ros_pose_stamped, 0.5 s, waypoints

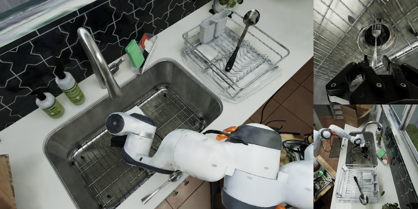R 664 -274 93, -5 -37 -93, 100 -7 -2, 43. Camera 514 107 1043, 4 -47 -88, -100 -7 -1
pose: {position: {x: 0.6640, y: -0.2744, z: 0.0933}, orientation: {x: 0.716, y: 0.672, z: -0.144, w: 0.120}}
gripper: {position: 0.0434}

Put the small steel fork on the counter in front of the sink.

pose: {position: {x: 0.6725, y: -0.3285, z: 0.0938}, orientation: {x: 0.705, y: 0.683, z: -0.138, w: 0.133}}
gripper: {position: 0.0431}
